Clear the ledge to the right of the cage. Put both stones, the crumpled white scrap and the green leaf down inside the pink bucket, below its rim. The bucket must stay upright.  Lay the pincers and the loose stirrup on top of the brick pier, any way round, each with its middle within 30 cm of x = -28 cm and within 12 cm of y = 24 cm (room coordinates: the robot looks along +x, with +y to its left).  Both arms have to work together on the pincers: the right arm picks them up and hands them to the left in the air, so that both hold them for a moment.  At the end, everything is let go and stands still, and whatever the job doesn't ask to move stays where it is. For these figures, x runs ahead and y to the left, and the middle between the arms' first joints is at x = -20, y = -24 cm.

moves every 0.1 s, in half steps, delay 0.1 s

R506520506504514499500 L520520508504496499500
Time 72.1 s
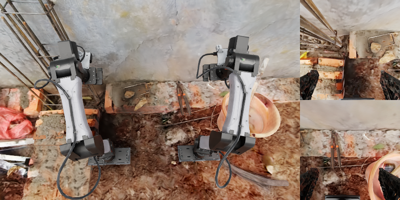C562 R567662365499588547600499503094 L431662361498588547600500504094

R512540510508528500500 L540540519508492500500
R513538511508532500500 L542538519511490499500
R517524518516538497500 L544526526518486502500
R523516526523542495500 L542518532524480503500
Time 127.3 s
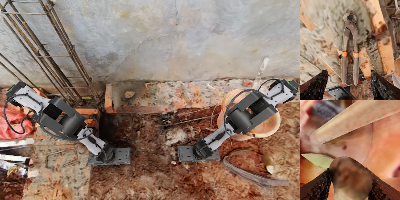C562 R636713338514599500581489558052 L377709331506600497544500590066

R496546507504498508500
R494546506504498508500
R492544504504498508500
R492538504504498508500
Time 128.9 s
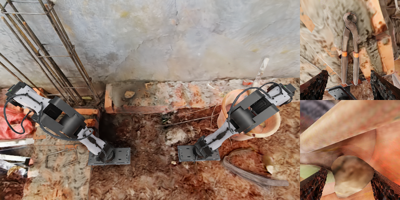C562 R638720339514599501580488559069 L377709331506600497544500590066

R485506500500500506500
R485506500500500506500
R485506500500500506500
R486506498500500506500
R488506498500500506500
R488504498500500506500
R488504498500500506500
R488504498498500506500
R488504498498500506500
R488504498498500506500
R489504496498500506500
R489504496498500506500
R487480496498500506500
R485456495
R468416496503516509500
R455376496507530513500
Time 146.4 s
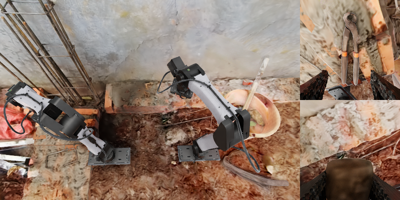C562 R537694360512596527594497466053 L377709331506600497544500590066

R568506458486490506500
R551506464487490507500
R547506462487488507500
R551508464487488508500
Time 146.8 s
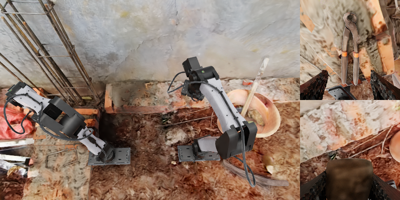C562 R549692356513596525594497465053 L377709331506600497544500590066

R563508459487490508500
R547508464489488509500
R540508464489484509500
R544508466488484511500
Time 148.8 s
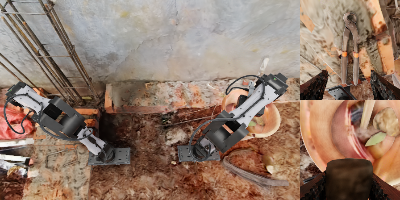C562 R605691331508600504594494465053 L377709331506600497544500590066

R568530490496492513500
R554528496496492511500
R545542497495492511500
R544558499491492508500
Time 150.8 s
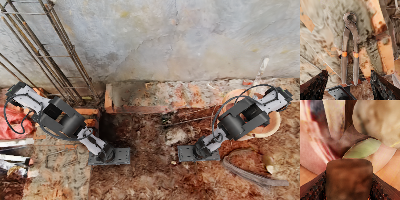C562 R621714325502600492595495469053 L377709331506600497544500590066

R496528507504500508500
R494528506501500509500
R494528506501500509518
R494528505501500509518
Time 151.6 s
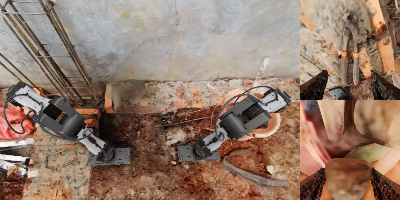C562 R621718325500600491595497469070 L377709331506600497544500590066

R498500506
R499500504
hold
hold
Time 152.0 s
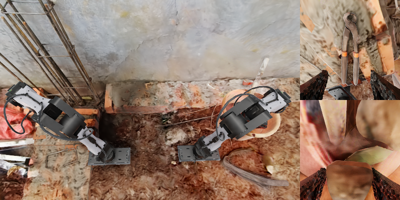C562 R620718326499600492595499470070 L377709331506600497544500590066

hold
R500474500
R499450502
R515414519514496494500
R525388533526494491500
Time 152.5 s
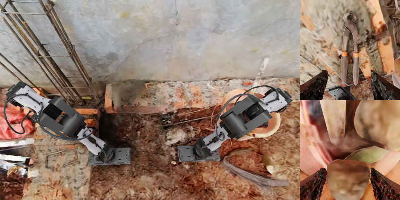C562 R622716327500600494595498470070 L377709331506600497544500590066

R532398546534492492500
R534418553533490494500
R532438558533488496500
R518464541523492501500
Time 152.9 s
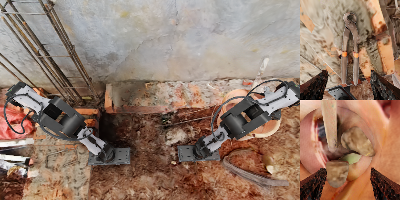C562 R631701335509599513596495473070 L377709331506600497544500590066

R526476546523492501500
R536478553525492500500
R552472569531490495500
R545472558527492494500
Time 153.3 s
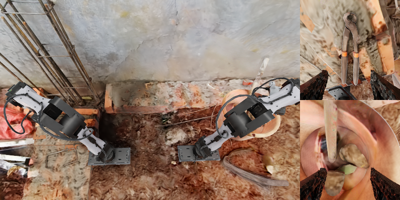C562 R635699341506597522597499475070 L377709331506600497544500590066

R548476561528490492500
R556476568530490491500
R571476581533490487500
R559480567529492488500
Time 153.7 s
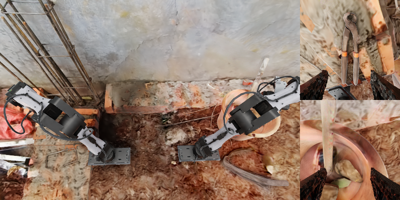C562 R641698349506594533598501479070 L377709331506600497544500590066

R558482569529490488507
R561480574531488487507
R572480583536486486500
R558484569531488489500
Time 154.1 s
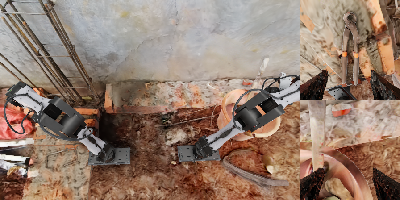C562 R651699359507589545599501484076 L377709331506600497544500590066

R556486570531486489505
R558486575533484487505
R568488584538484487500
R554490567531486489500
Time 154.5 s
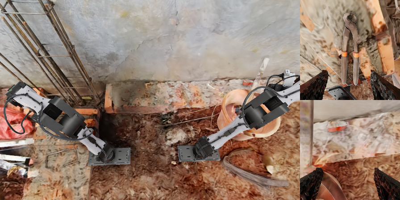C562 R657700367505584555599501489081 L377709331506600497544500590066

R550494568533484489505
R552494575537482490505
R555494578539480489500
R552508581542476492505
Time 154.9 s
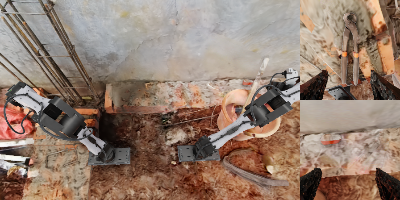C562 R666704378502574567600500496085 L377709331506600497544500590066

R544516581545472497505
R532504565539476495500
R516510555542476500500
R500514548544472506500
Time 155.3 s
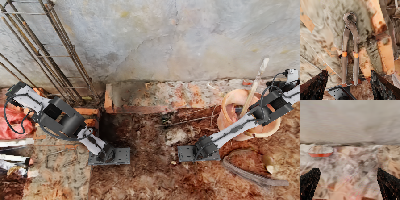C562 R671711386494564576600502505089 L377709331506600497544500590066

R484522543548470513500
R468538534547468519500
R466524521535476515500
R460516515526480517500
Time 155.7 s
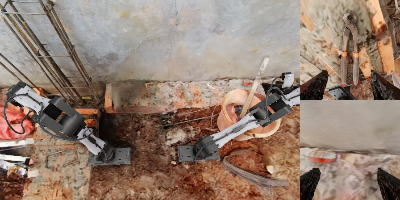C562 R668718391480549585598509518089 L377709331506600497544500590066

R457508510520484517500
R452518506516484522500
R448530505511486526500
R455530503505490525500
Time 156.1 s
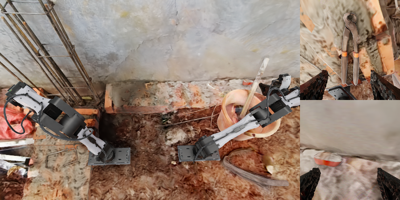C562 R665719392473541587596510526089 L377709331506600497544500590066

R458522506499492523500
R460514506495492522500
R462514509493492521500
R463512511493494521500
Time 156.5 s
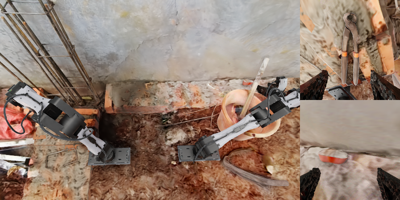C562 R662723391468540586595517527089 L377709331506600497544500590066

R460510515492494520500
R461508517492494518500
R464508516490494518500
R471508514491494516500
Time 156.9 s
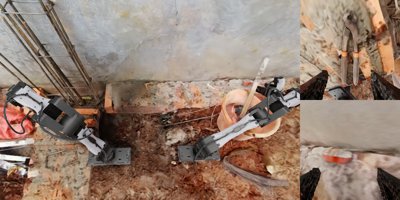C562 R659725392464540584593523529089 L377709331506600497544500590066

R476506509494496513500
R500500500500500500500
R500500500
hold
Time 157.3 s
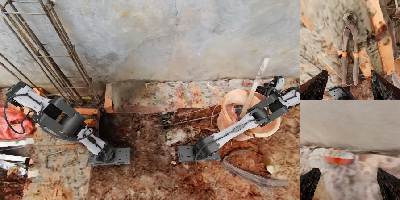C562 R659724392464540584593524529089 L377709331506600497544500590066

hold
R482500509502496501500
R466498516504492501500
R457502524506490502500
R456490532508490500500
R465474537512490495500
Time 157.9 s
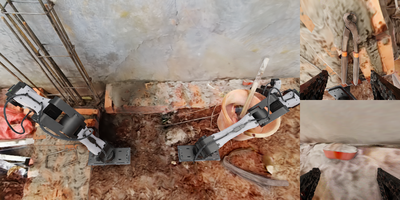C562 R656729391462540583592527529089 L377709331506600497544500590066

R463472543509492497500
R468476540506494500500
R475478534
R477480533
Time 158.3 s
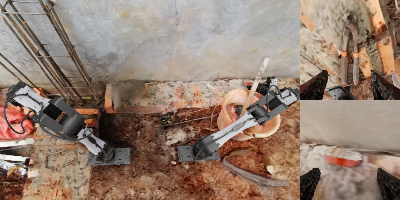C562 R653730395460539583592523533089 L377709331506600497544500590066

R481478526
R480480525
R477484526
R474486530
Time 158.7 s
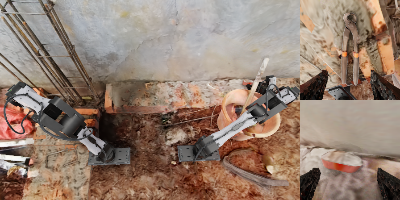C562 R653730397460538584592522534089 L377709331506600497544500590066

R475486528
R476486522498498506500
R478486518498500508500
R479486514498500508500
